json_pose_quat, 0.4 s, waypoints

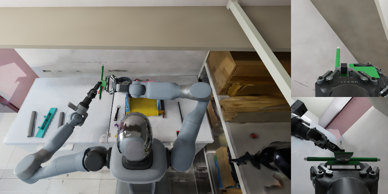R 499 246 354, 47 79 -39, 74 -12 67, 88. L 503 293 351, 78 -52 34, -61 -54 58, 18. Camera -174 -43 1177, 56 1 -83, 1 -100 -1
{"right": {"position": [0.499, 0.246, 0.354], "rotation": [0.061, -0.505, -0.662, -0.550], "gripper": 0.088}, "left": {"position": [0.503, 0.293, 0.351], "rotation": [0.478, 0.573, 0.021, 0.666], "gripper": 0.018}}

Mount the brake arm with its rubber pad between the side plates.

{"right": {"position": [0.493, 0.245, 0.357], "rotation": [0.063, -0.502, -0.664, -0.551], "gripper": 0.047}, "left": {"position": [0.503, 0.292, 0.351], "rotation": [0.479, 0.574, 0.019, 0.665], "gripper": 0.000}}
